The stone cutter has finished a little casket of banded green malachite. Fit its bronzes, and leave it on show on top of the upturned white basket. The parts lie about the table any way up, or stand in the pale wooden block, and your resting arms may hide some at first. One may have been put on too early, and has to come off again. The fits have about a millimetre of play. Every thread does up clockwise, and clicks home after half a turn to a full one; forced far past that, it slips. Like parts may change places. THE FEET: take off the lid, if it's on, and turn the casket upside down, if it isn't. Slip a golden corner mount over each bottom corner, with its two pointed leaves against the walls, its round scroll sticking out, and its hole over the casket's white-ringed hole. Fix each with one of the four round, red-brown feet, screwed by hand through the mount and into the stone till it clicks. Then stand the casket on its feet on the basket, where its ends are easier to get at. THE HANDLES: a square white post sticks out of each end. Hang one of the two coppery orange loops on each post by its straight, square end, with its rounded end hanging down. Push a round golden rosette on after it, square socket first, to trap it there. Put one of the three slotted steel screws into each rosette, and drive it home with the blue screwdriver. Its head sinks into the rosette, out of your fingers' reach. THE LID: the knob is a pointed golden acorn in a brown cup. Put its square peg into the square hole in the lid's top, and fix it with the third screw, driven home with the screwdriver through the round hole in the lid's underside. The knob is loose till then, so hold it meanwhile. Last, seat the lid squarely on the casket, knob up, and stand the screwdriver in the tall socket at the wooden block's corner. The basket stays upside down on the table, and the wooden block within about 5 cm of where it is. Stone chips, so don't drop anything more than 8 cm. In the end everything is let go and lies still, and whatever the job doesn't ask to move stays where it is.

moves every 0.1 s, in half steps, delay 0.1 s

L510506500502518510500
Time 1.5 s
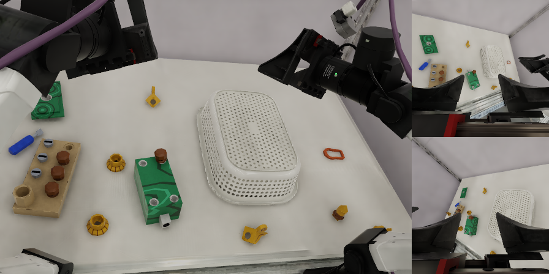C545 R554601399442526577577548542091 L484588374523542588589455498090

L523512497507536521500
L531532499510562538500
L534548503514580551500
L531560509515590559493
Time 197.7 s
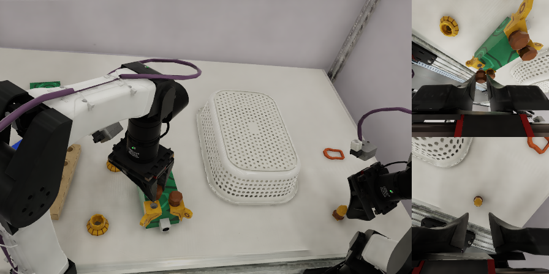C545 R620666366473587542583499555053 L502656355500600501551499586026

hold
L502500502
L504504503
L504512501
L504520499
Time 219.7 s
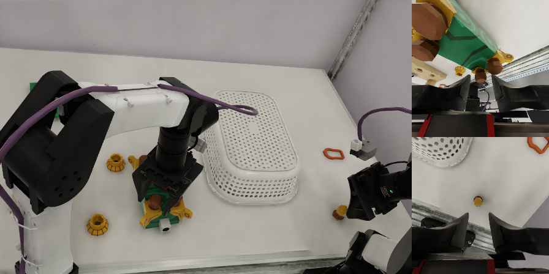C545 R620666366473587542583499555053 L505663352502600498588498453056

L496498510
L497498508
L495498505
L495500505
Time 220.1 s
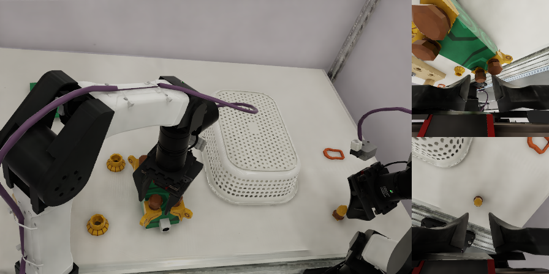C545 R620666366473587542583499555053 L505663353502600498589498454056

L495500503
hold
hold
hold
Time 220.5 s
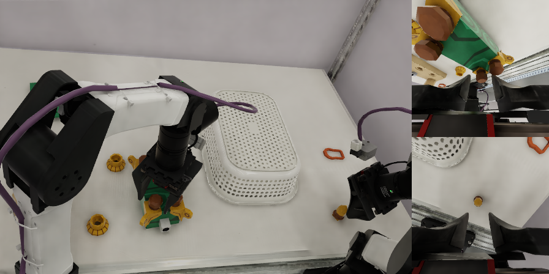C545 R620666366473587542583499555053 L505663354501600499589499455056

hold
L496500501505498507495
L493500503510496514495
L498498502510496514489
L504498499510498514493
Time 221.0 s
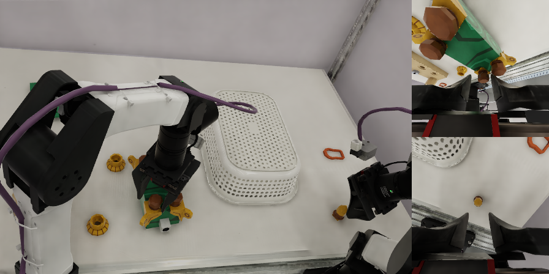C545 R620666366473587542583499555053 L503663355497600502590504456050

L509500495507500509495
L507500495503500505500
L505502493502500502460
L507502493500500500460
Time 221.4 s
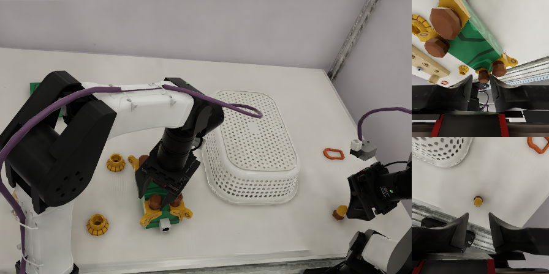C545 R620666366473587542583499555053 L504663355494600505590508456039

L505502495500500500468
L505502495500500500474
L505502495500500500474
L505502495500500500474
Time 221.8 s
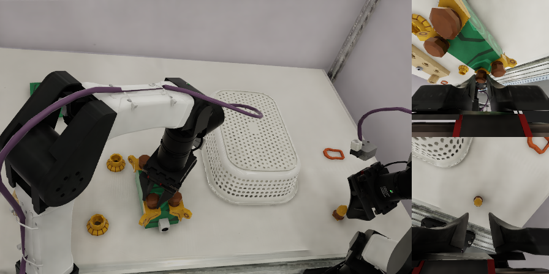C545 R620666366473587542583499555053 L504663355493600505590509457028

L507502493495502493490
L509502493490504486490
L505502497488502486490
L500502498488500484490
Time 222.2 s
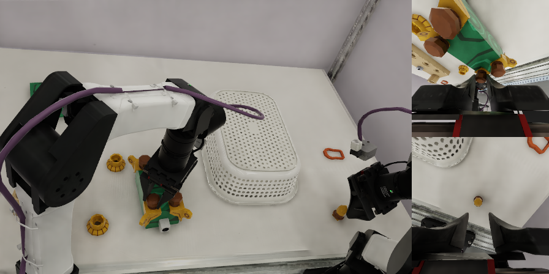C545 R620666366473587542583499555053 L504663355494600505590508456028

L500502498490500486490
L502502498492502489490
L502502498494502489490
L502502498493502491490
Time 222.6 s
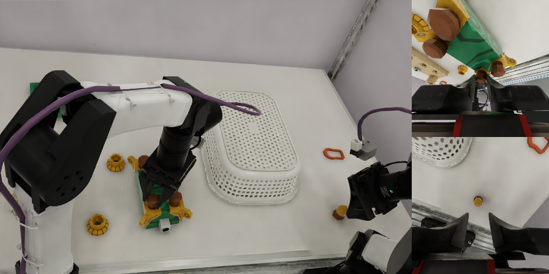C545 R620666366473587542583499555053 L504663355496600503590505457028

L502502498493502491490
L504502499495502491490
L505502497495504491490
L504502499497504493490
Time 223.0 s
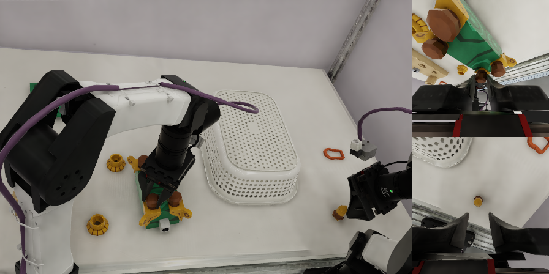C545 R620666366473587542583499555053 L504663355497600501590503457028

L505502497499502494490
L504502499
L504502499
L502502498
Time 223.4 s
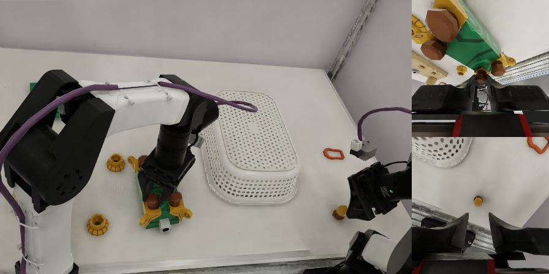C545 R620666366473587542583499555053 L504663355499600500590501456028

hold
hold
hold
hold
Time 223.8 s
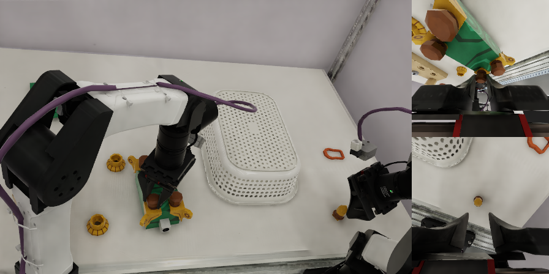C545 R620666366473587542583499555053 L504663355500600501590500456028

hold
L498502500496520499490
L498504500494542497490
L498504502494564497490
L497504506494576499490
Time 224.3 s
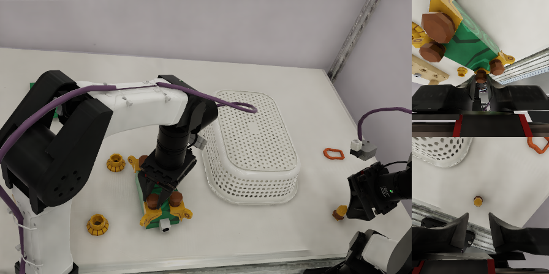C545 R620666366473587542583499555053 L505663354503600499584497446027

L497504506496584501490
L497504508499586506490
L497504508503588509490
L497504508505590509490
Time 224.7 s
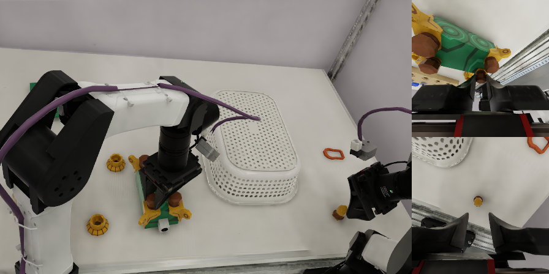C545 R620666366473587542583499555053 L505663354505600496565494424027

L497504508505588509490
L497504508505586509490
L495504505505570509490
L495504503505556507490
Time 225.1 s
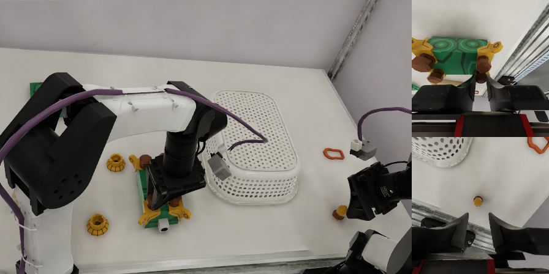C545 R620666366473587542583499555053 L505663353503600495530495405026

L495502505503538507490
L495502505503528507490
L497502506503520507490
L497502506503518507490
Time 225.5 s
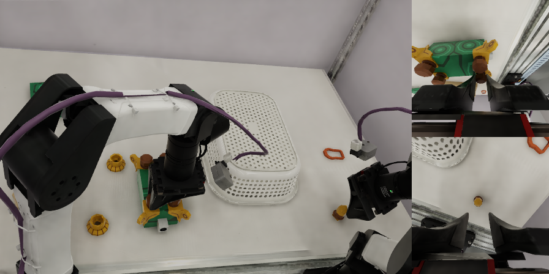C545 R620666366473587542583499555053 L505663353503600496521495402026

L497502506503516507490
L497502506503514507490
L497502504503512505490
L497502504501506504490
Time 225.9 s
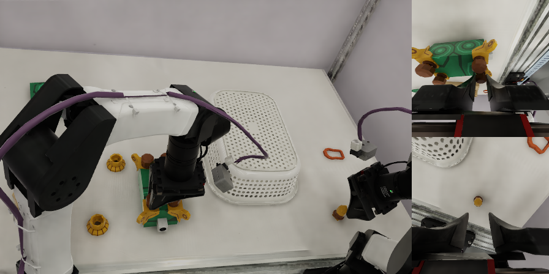C545 R620666366473587542583499555053 L505663353502600496516496401026

L497502504
L497502504
L497502504
L497502504
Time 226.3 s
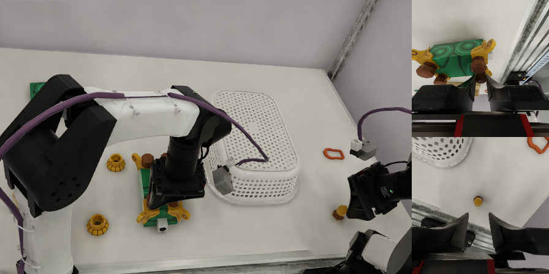C545 R620666366473587542583499555053 L505663353501600496513496401026

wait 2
L500500502500490502490
L500500502500482502490
L500498502500478502490
L499498504500476500490
L499498504500478500490
L497498504500482500490
L499498504500484500527
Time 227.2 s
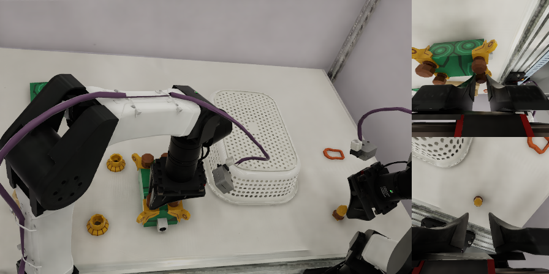C545 R620666366473587542583499555053 L505663353500600497517497401026

L499498504500486500527
L499498504500486500525
L500490502502488498500
L497486504502490498500
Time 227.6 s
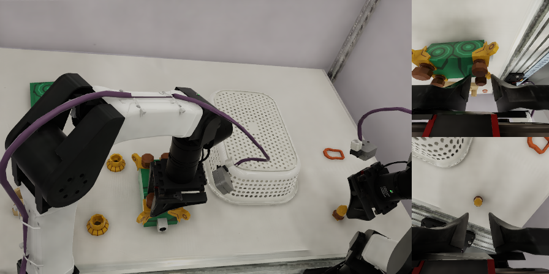C545 R620666366473587542583499555053 L505665353499600495520496402052

L499486504503494496500
L499486504
L493478495500500500500
L488470488497500504500
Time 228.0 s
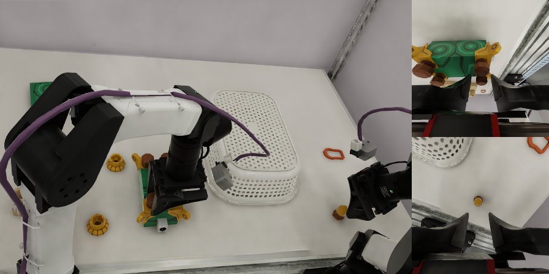C545 R620666366473587542583499555053 L505664354500600496523496403052

L490450488
L488434488
L493440493498504502500
L495450495500504500500
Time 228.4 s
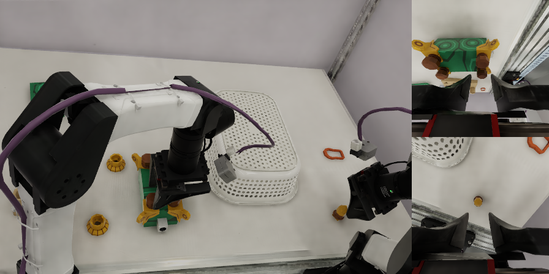C545 R620666366473587542583499555053 L506657355501600497524497403052

L480464499500504498500
L467472505503502494500
L434456522509494483500
L409438536516490474500
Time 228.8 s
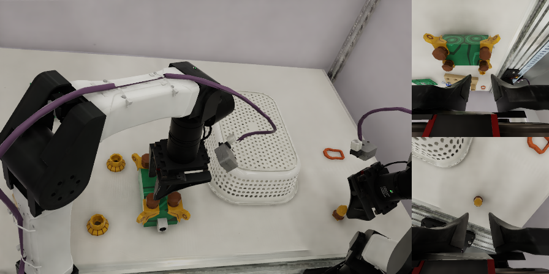C545 R620666366473587542583499555053 L503652358505600501528499404052

L387436551522486465500
L380444556526486464500
L381476562528488464500
L387502573532490463500
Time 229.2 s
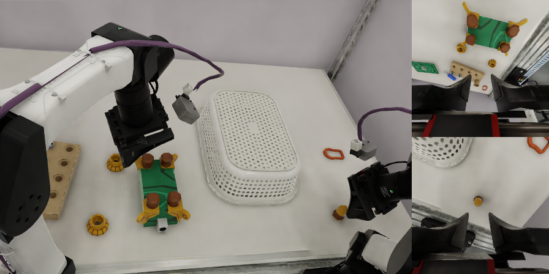C545 R620666366473587542583499555053 L482639367520596519547507412052

L388530584536488461500
L385544591541488460500
L382552593543486460500
L382552595545484460500
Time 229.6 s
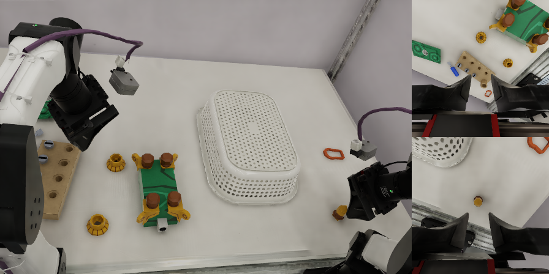C545 R620666366473587542583499555053 L458645377530588536566509425052

L380556597544484462500
L378562594542482462500
L375564590540480464500
L373564585540478466500
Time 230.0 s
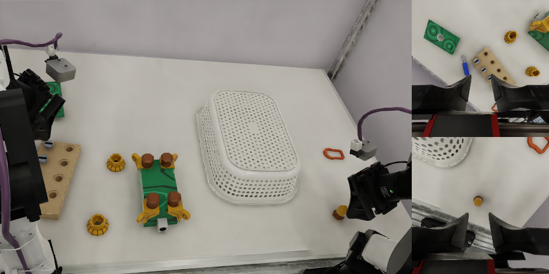C545 R620666366473587542583499555053 L438652386534577553579506440052

L400568567532486475500
L427568553527490482500
L470552534518498489500
L497544518511502492500
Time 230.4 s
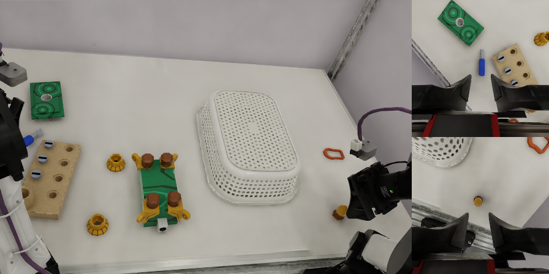C545 R620666366473587542583499555053 L420664393535568564588501452052

L515534508507506491500
L518528503504506490500
L516522502503506492500
L516518502503506492500
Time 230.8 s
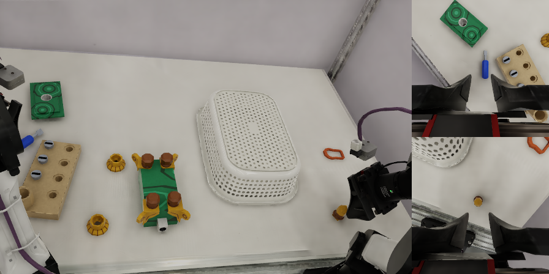C545 R620666366473587542583499555053 L420667394535566566588502452052

L516516502503506492500
L516516502503506492500
L514516500503504494500
L510512500
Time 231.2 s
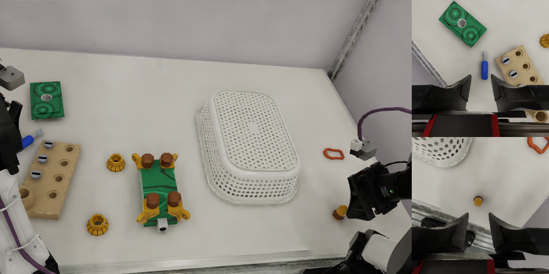C545 R620666366473587542583499555053 L420668395537565566587500451052

L506506499
hold
hold
hold
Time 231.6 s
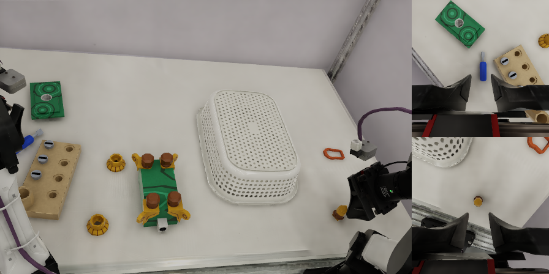C545 R620666366473587542583499555053 L421669395538564567587500451052

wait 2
L502506502502502502500
L501512504503502505500
L503522505
L503528505
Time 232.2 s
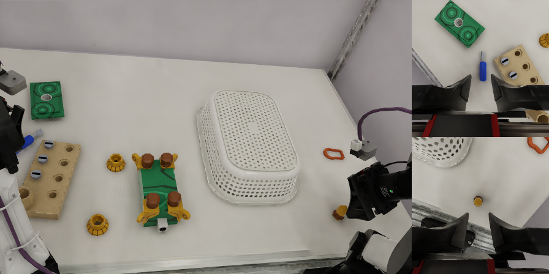C545 R620666366473587542583499555053 L422671394538564567587500451052

L499530504
L499532504
L499528504502502502500
L499524504
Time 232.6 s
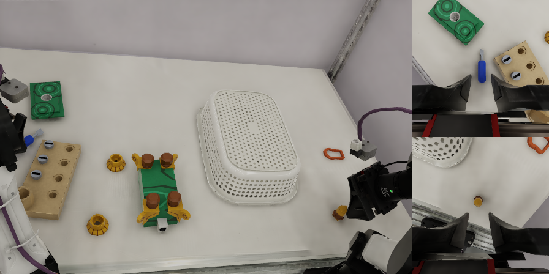C545 R620666366473587542583499555053 L422676394538564567587500451052

L499516504500502500500
L500512502
L500506502
hold
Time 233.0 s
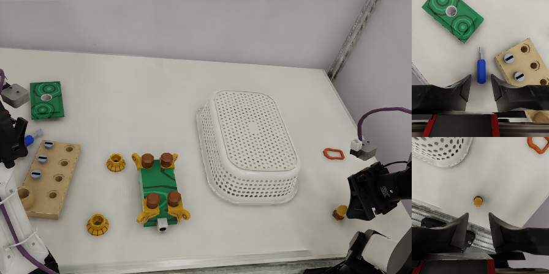C545 R620666366473587542583499555053 L422678394539564567587499450052

hold
hold
L502502502
L502504502498500500500
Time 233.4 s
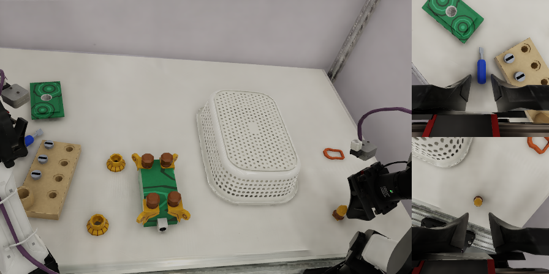C545 R620666366473587542583499555053 L422678394539564567587500450052

L500504500498500500460
L500502500498500500460
L500500502500500500460
L500500502500500500480
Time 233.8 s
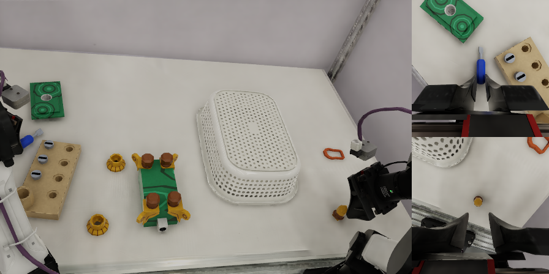C545 R620666366473587542583499555053 L422679394539564566587499450021

L500500502500500500481
L500498502500500500481
L505492491494500497490
L511484481488500496490
L516456464478502499490
L520428448469504503490
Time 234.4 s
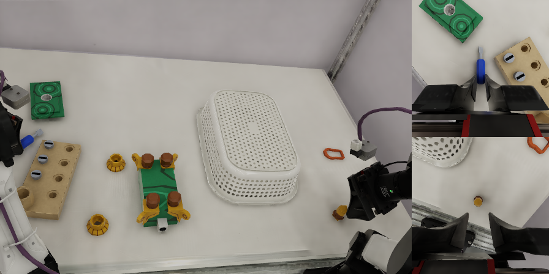C545 R620666366473587542583499555053 L423679393540564565586497450021

L521382430458510520490
L521342420454518537490
L517326416452522551490
L514330409447524556490
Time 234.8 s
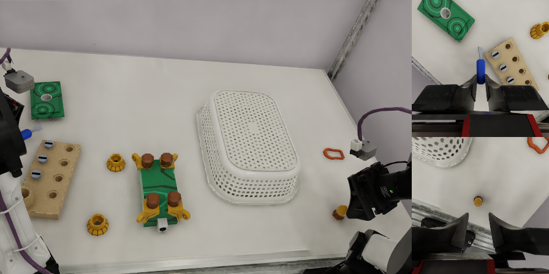C545 R620666366473587542583499555053 L425663389537576554584498446020

L510366398441522564490
L504394393436522571490
L506430386431522580490
L502442385430522588490
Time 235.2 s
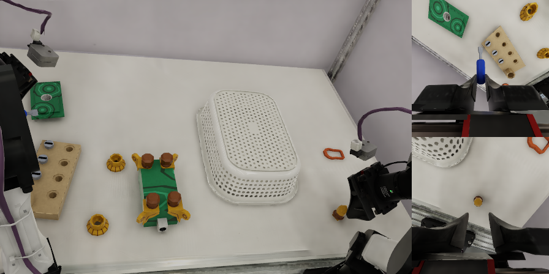C545 R620666366473587542583499555053 L428642381514595529572510432020

L501452387431524592490
L499452389435522593490
L501466391439520594490
L505480389441518594490
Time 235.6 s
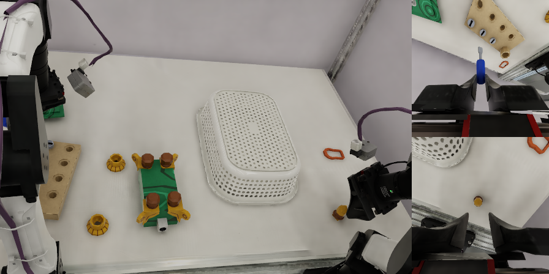C545 R620666366473587542583499555053 L433640372485599505555512417020

L508504396444522588490
L512516409449524583490
L503522432460518561490
L493524452471512540490
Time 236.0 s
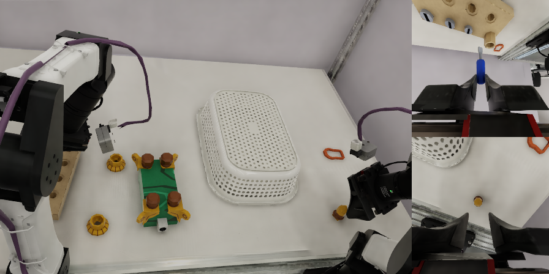C545 R620666366473587542583499555053 L440647359452586483536502407020

L482506473486504526490
L478490484495502521490
L479480493499500518490
L479478493499500518490
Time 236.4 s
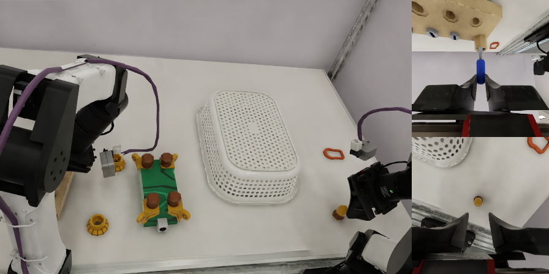C545 R620666366473587542583499555053 L441651355445581478533496406020

L479478493499500518490
L479480493499502518490
L481480493498502516490
L485484492496502512490
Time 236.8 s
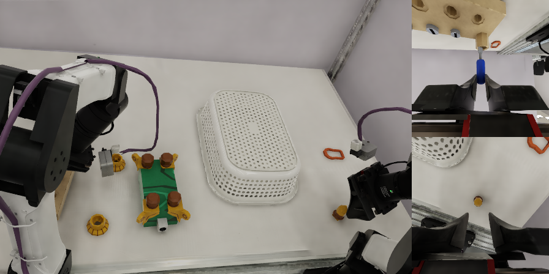C545 R620666366473587542583499555053 L440650355443579478534499406020

L491486493497502508490
L493490493
L497494493
L499496494
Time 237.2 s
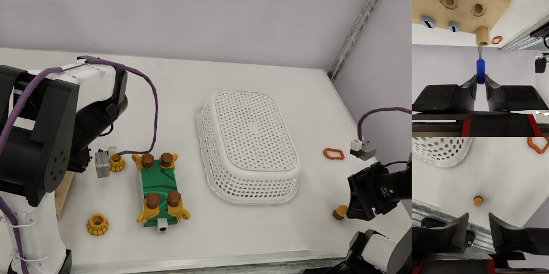C545 R620666366473587542583499555053 L439649355439576478533499406020

L501498496
hold
hold
hold
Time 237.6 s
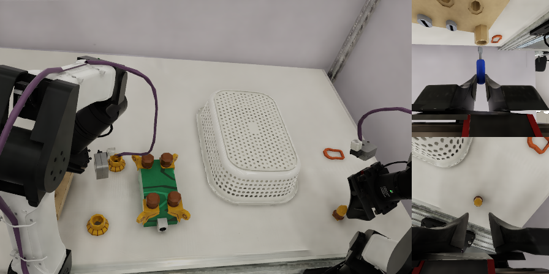C545 R620666366473587542583499555053 L439648354439576477533498406021

L500502498503500492490
L501502494504500488490
L501506496506500489490
L502510500505500491490
L503522507503500492490
